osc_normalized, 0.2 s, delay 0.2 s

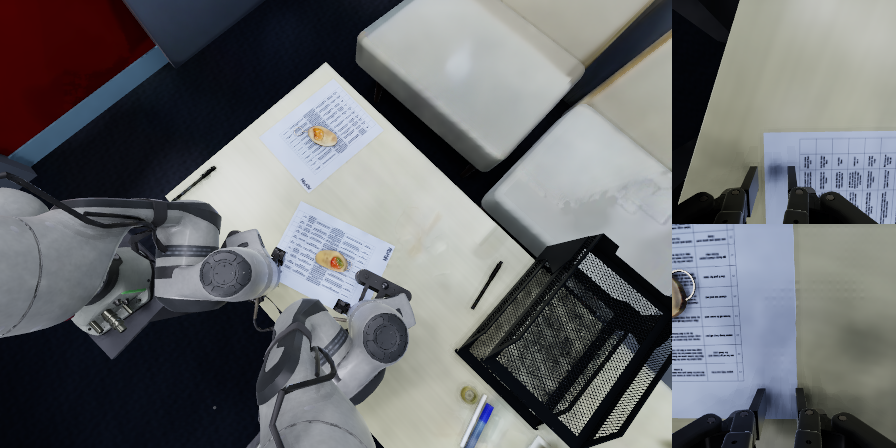R 326 -201 13, -1 3 -100, 25 -97 -4, 28. L 255 18 32, 3 2 -100, 96 26 4, 28. Camera 340 -113 852, 14 12 -98, 67 -75 0

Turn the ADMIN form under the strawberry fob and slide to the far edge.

[0.000, 0.000, 0.000, 0.000, 0.000, 0.000, 0.36, -0.003, 0.008, -0.034, 0.000, 0.000, 0.000, 0.36]
